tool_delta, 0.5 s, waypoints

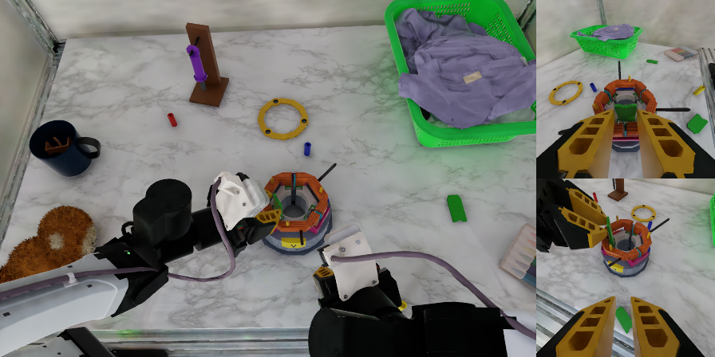R 68 568 138, -30 67 68, 91 -1 42, 16. L -21 577 244, 83 34 44, 46 3 -89, 25. Camera 696, -4 89 45, 100 5 0

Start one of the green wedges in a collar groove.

R500500500500500500501 L487498505500496499475
